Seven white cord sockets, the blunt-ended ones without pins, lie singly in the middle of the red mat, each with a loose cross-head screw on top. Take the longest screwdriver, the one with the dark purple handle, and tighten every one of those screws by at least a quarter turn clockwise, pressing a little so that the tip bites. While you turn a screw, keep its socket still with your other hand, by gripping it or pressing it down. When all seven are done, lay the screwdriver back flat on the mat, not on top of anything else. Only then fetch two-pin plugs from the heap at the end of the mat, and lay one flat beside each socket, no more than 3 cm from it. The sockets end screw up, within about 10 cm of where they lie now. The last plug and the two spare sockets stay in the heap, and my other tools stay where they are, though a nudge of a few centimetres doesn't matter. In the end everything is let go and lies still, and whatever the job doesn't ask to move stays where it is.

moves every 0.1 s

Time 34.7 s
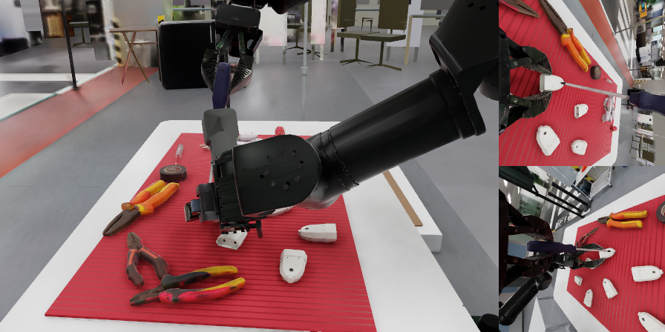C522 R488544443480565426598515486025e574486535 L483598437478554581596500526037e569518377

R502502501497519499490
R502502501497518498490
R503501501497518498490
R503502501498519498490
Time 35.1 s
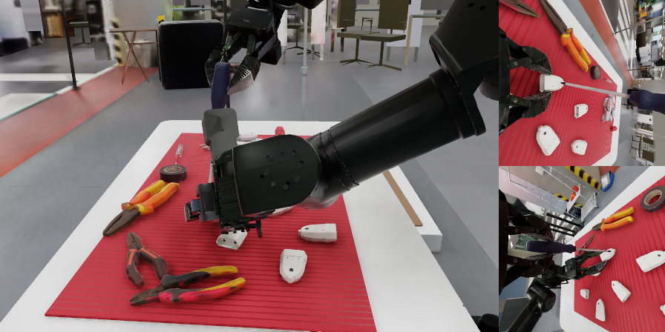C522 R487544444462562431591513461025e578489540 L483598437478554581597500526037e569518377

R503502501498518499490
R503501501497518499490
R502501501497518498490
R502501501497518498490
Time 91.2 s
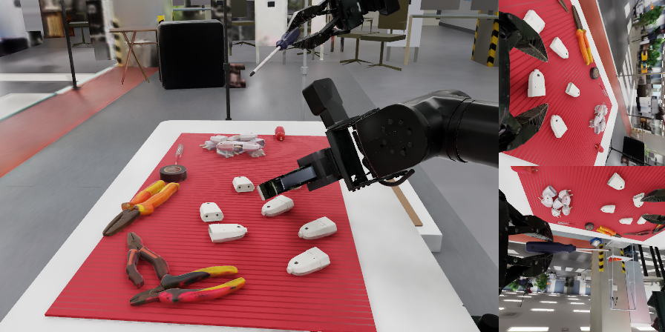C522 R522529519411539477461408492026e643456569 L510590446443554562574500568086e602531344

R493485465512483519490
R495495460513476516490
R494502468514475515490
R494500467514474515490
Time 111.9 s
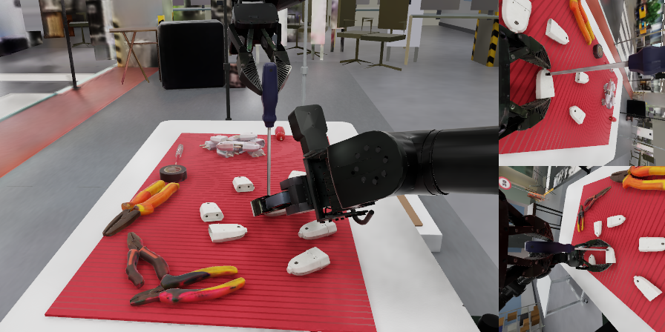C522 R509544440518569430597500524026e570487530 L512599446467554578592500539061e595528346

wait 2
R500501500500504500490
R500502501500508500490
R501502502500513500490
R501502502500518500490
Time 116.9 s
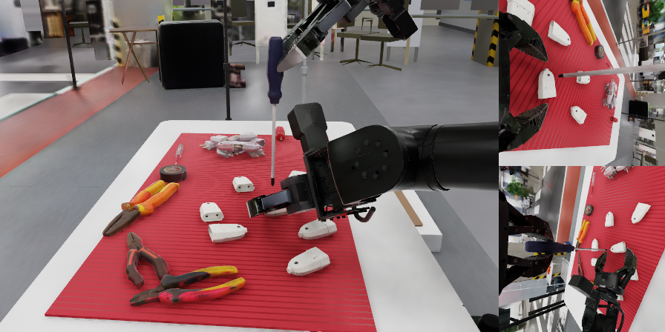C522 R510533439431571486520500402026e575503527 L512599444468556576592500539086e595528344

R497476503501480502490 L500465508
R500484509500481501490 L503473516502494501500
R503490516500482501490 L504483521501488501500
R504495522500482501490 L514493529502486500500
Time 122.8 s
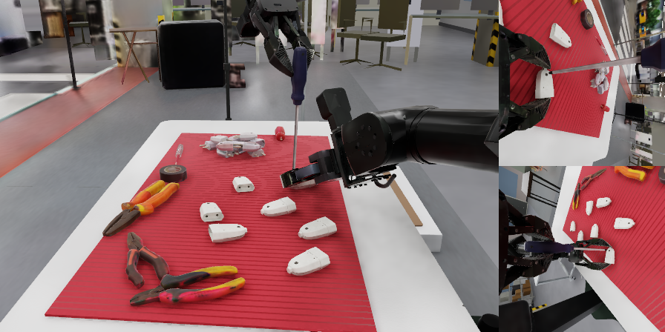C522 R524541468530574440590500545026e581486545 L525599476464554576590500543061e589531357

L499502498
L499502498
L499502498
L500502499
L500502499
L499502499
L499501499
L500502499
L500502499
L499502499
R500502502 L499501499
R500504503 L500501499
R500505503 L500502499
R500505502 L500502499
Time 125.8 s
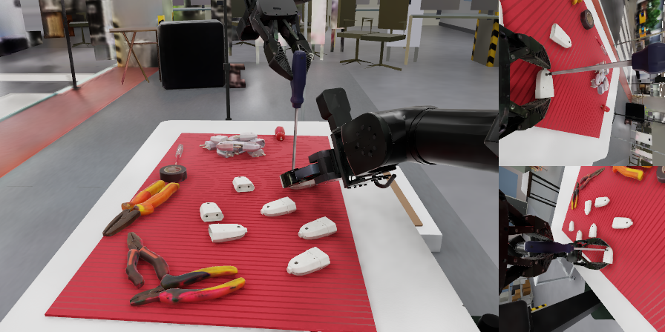C522 R524543468530574440590500545026e581484545 L525599476464554576590500543061e589531357

R501505500
R501504500e500494501
R501502500e499493501
hold
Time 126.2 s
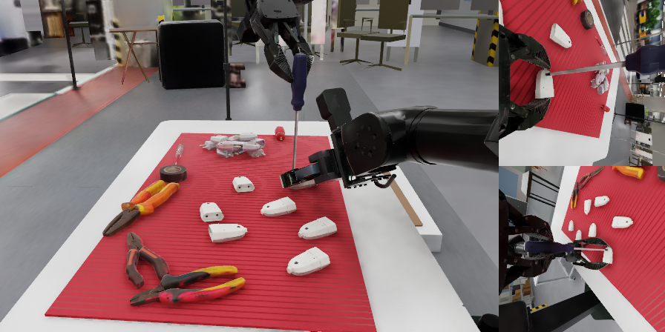C522 R524544468530574439590500544026e581483546 L525599476464554576590500543061e589531357

hold
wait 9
R500501500500504500490
R499502500500508500490
R499502500500513500490
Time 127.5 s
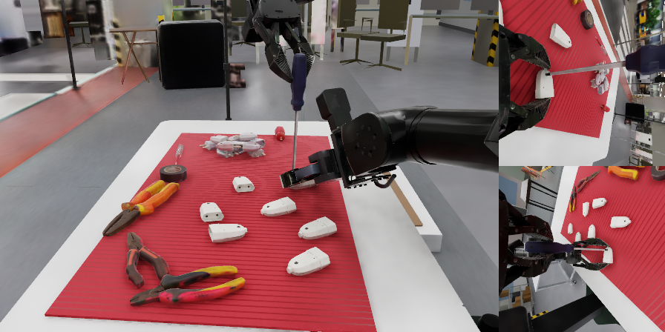C522 R524544468525573437593500536026e583482548 L525599476464554576590500543061e589531357

R499503500500517500490
R501502501500518500490
R501502501501518500490
R501502501501517500490
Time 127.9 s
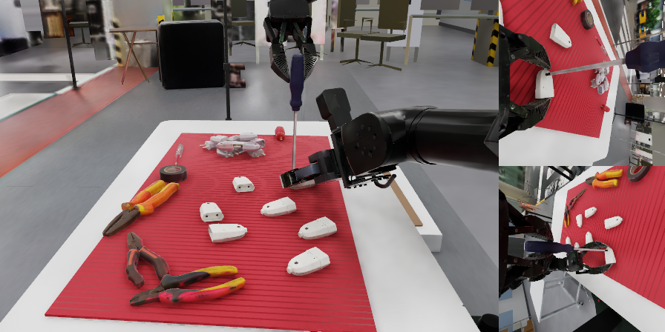C522 R523544468507573432599500510026e591481555 L525599476464554576590500543061e589531357

R501502501500517500490
R501502501500518500490
R501502501501518500490
R501502501501517500490
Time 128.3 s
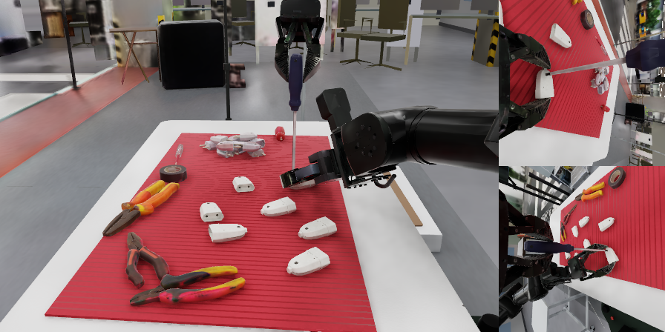C522 R522544468488573433599500483026e597479560 L525599476464554576590500543061e589531357

R501502501500517500490
R501502501500518499490
R501502501500518499490
R501502501501517500490
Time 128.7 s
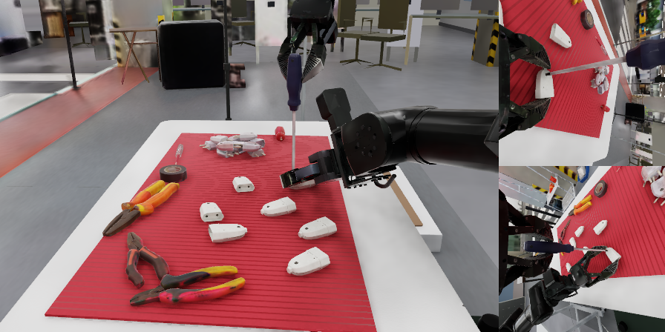C522 R522544468473573438592500460026e601479562 L525599476464554576590500543061e589531357

R501502501501517500490
R501502502500518499490
R501502502500518499490
R501502501500517499490
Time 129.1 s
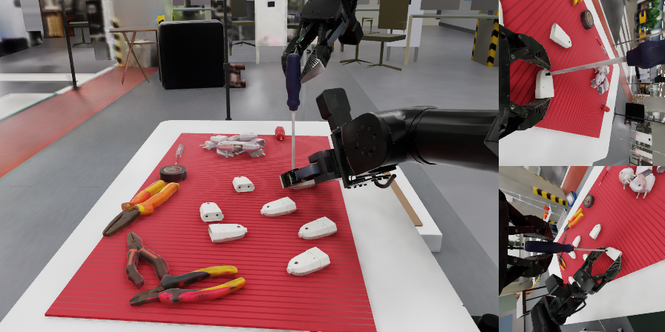C522 R521544469457573448577500436026e602480562 L525599476464554576590500543061e589531357

R502502501500517500490
R502502501500517500490
R502502501500518499490
R501502500500518499490
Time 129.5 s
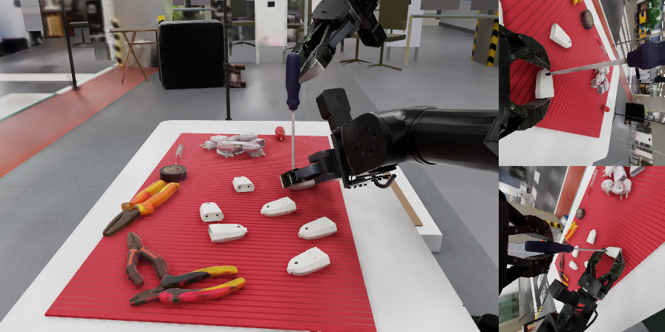C522 R521544470443573463554500416026e602483562 L525599476464554576590500543061e589531357

R501502499500517500490
R501502499500517500490
R502502499500517499490
R502502499500517499490
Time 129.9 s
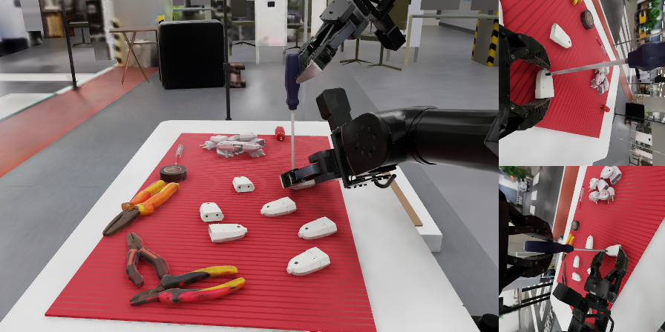C522 R521544471436573478533500406026e599486560 L525599476464554576590500543061e589531357

R502502498500517499490e488520487
R502502498500517500490e487523485
R502502498500517500490
R502501498500509499490
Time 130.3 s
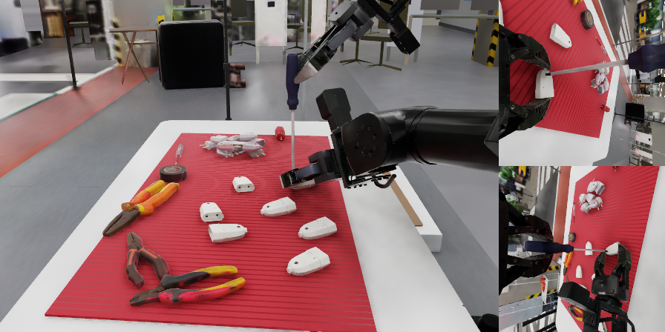C522 R521544471432573496506500400026e594494554 L525599476464554576590500543061e589531357

R502499497
hold
hold
hold
hold
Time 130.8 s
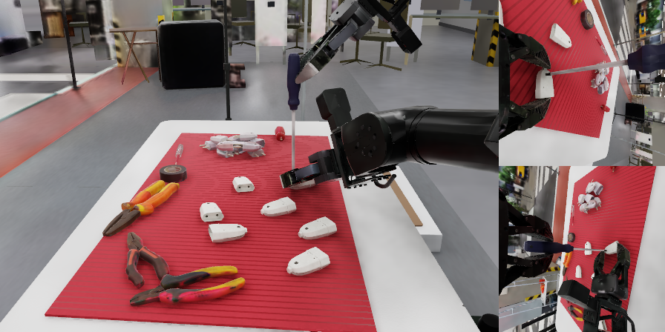C522 R521544471433574497505500400026e593494553 L525599476464554576590500543061e589531357

hold
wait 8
R499498500
R498496500
R498493501
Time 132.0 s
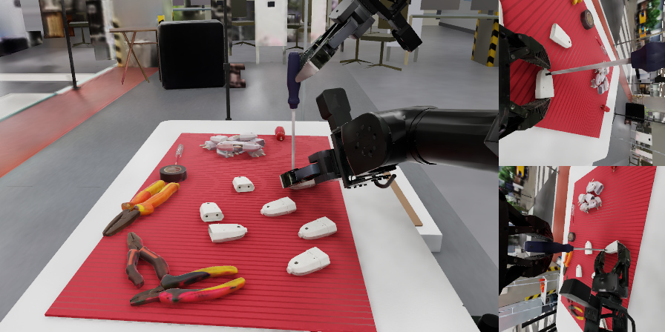C522 R521543470433574496505500400026e593494553 L525599476464554576590500543061e589531357

R499491501
R499486501
R500482501
R499483500 L500501499499500500526
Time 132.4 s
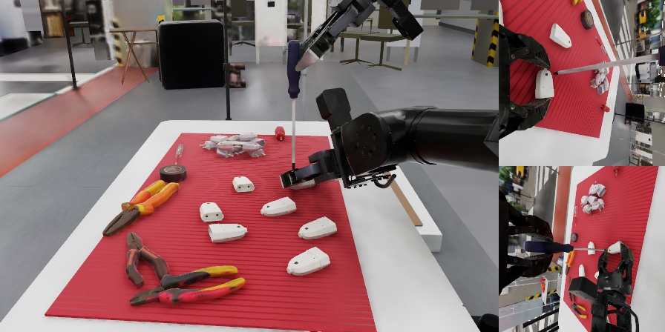C522 R521537470433574497505500400026e592492553 L525599475463554576590500543062e589531357

R499487501 L500501499499500500526
R500486501 L501492502501500500521
R501482501 L501481506502500500509
R500481502499501501490 L500471500
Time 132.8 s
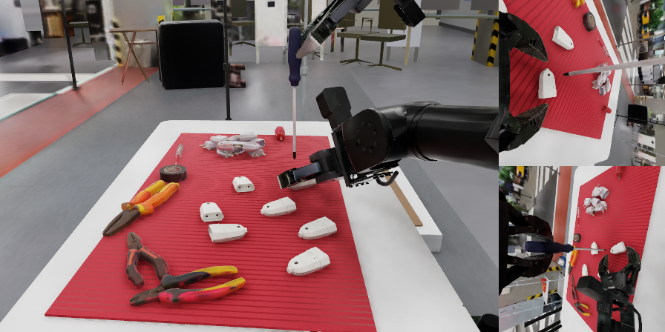C522 R521531470433574496505500400026e592489554 L526597474463556575590500544086e590530355

R500483503498501500490 L498463495501499501500
R502500517489506496490 L496468477502495502500
R503514528480511494490 L497476463503493503500
R506527539476514491490 L498487451502491502500
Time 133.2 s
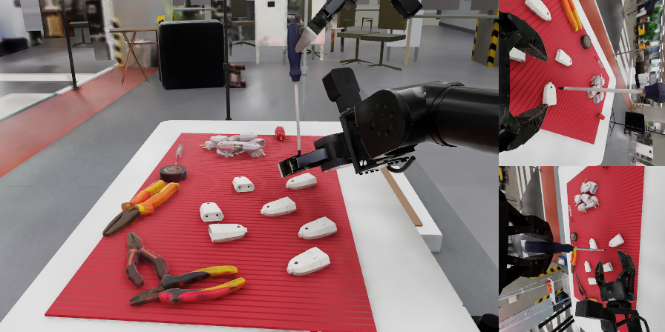C522 R522532477437576486495477403026e603486561 L523588461455553572585502552086e593526344

R508531541474514490490 L499488450503491501500
R507533544474515490490 L498488449503491502500
R507534545474516490490 L498489448503490502500e529486468
R507535545474516489490 L499489449503490501500e529485471
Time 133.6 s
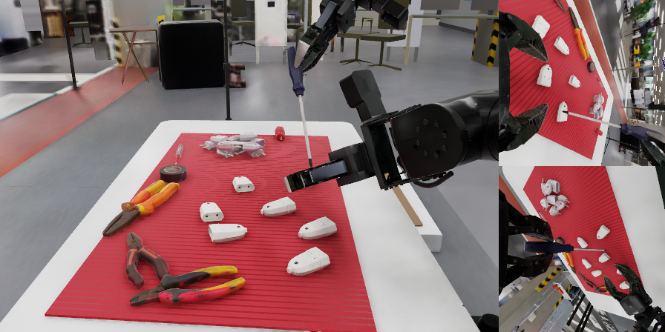C522 R524542489442575468475446420026e624480569 L521584441445550567578503563086e602520331

R508536545474515489490 L498490449503490501500
R509535546475515488490 L497489448502491502500
R510536547477516485490 L498490448502491502500
R512534547482516479490 L497490448502490502500
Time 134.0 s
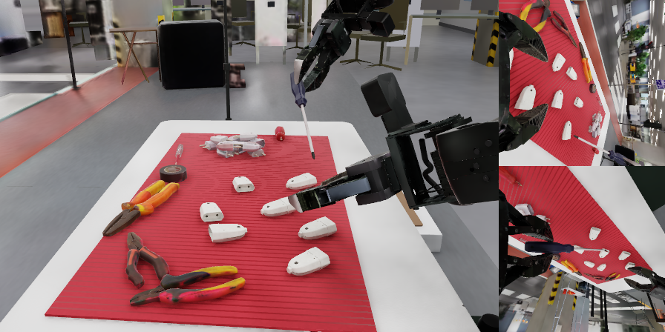C522 R528557508448570450445428457026e632475571 L519580415433546558566503575086e612509319

R515532546487514474490 L498491449502490502500
R515528544489513473490 L498490449502491502500
R516528543489513472490 L498492448502491501500
R516528543489513472490 L496492446502490501500
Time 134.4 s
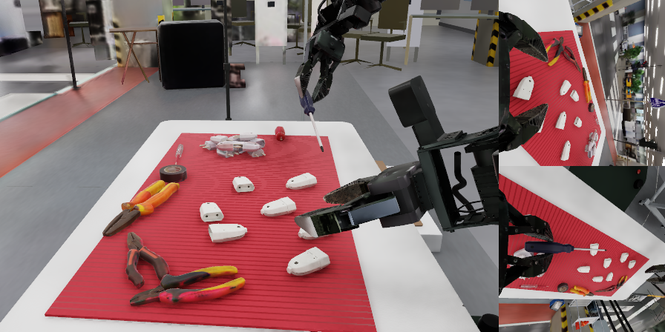C522 R535568524469577444414453482026e628480570 L517577393424543549555502584086e617498313

R516529543489513472490 L496492446502490502500
R516529543489513472490 L497492447502490502500
R516529543489513472490 L498494447502490501500
R513530534491510478490 L498494448502490501500
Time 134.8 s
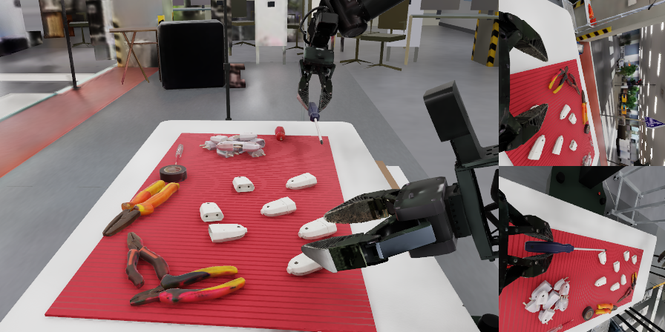C522 R542579540490575434401490503026e619490566 L515573369416539537541501591086e619489310

R509533525494508485490 L498494448502490501500
R505528513498504492490e486529486 L499496462501493501500
R503522506500502497490e493521489 L500498475501496501500
R499510502 L501499491
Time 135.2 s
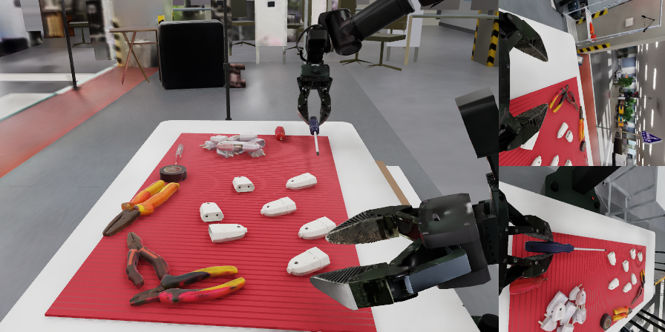C522 R544588544494573432400500508026e613500561 L514571354412537530532501595086e620484309

R502504502
L501499504
L500499504
R501500502 L500499504
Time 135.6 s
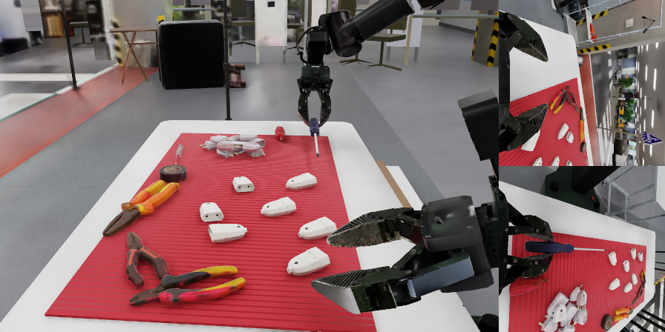C522 R544589544494573432400500509026e613501561 L514571353412537529532501595086e620484309

R501500502 L500499503
R501500502 L500499502
hold
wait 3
R500506500
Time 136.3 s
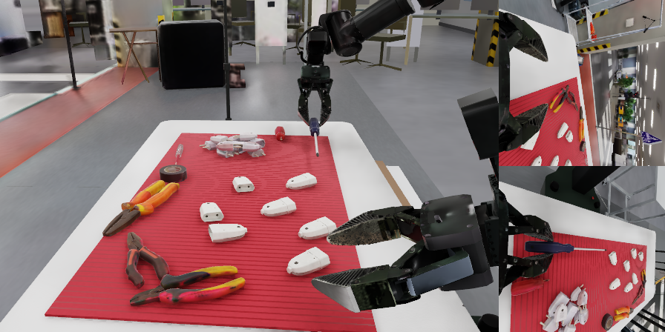C522 R544589545494573432400500509026e613501561 L514571354412537530532500595086e620484309

R500512500
R500509498
R500508499
R500509499
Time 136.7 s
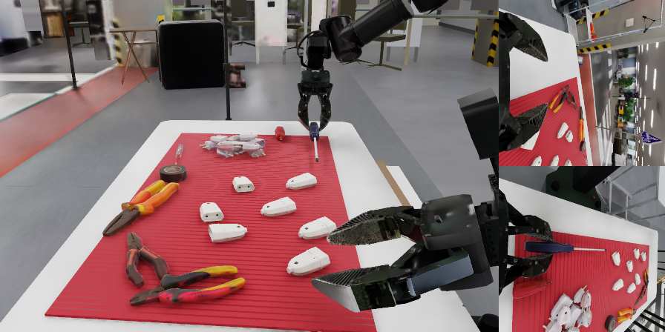C522 R544592545494573432400500509026e611504559 L514571354412537530532500595086e620484309

R500510498
R500508499
R500507499
R499507498
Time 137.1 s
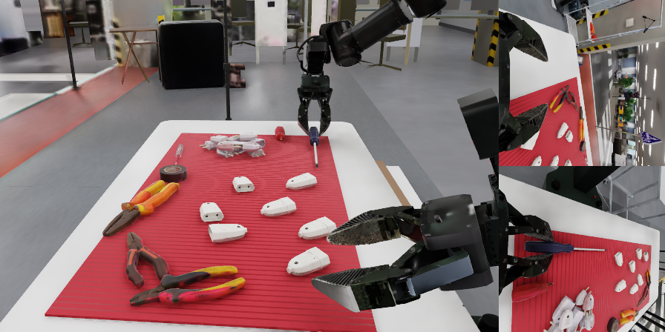C522 R544596545494573432400500509026e608507556 L514571354412537530532500595086e620484309

R500508498
R499505498
R499502499500499500525
R499501499500499500525
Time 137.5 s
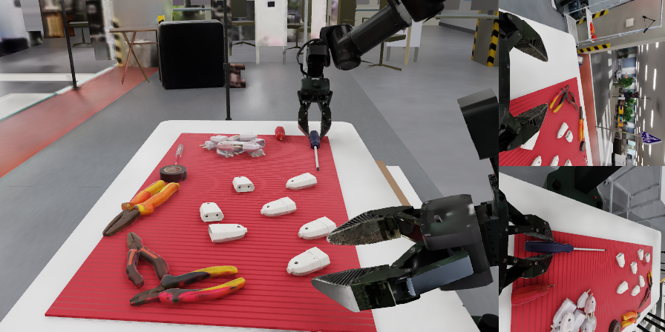C522 R544598545495573432400501509027e606509554 L514571354412537530532500595086e620484309

R498500498500500501522e502499501
R499500498500500500510e503498503
hold
hold
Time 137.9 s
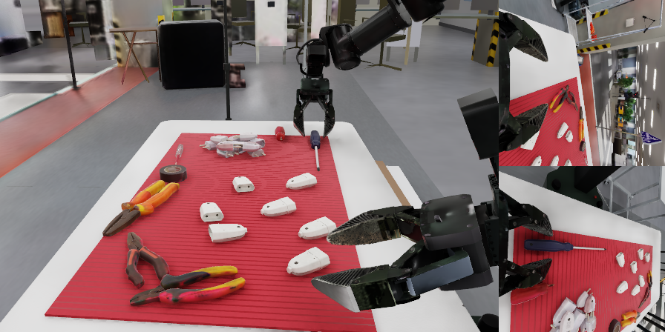C522 R544598545494573432400501509049e606509554 L514571354412537530532500595086e620484309

hold
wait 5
R500496500
R500491500
R500483501
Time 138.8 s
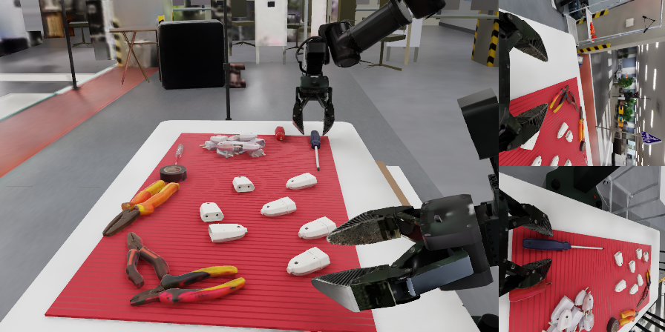C522 R543596544494573432400500509049e608507556 L514571354412537530532500595086e620484309

R500477500501501500500
R489478495501508500500e524472522
R481482490501514499500
R473489482501521498500
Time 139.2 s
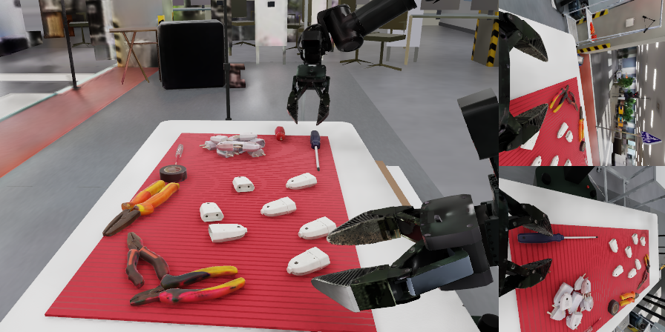C522 R536588543483575436404502527049e616497564 L514571354412537530532500595086e620484309

R466493481502526497500
R465495477502526497500
R463494477502526498500
R463494478502526498500
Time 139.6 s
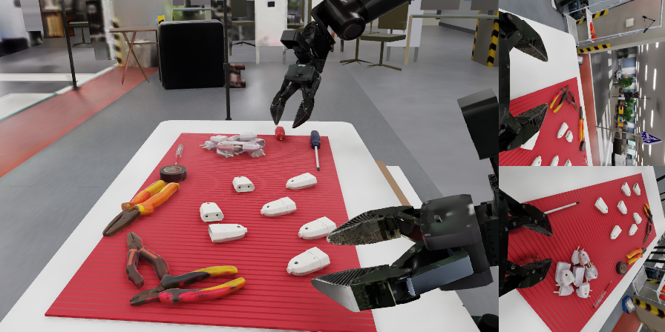C522 R521588536462579451424504565049e618492566 L514571354412537530532500595086e620484309

R462493479502527498500
R461493476501527498500
R460494476502526498500
R459494477502526498500
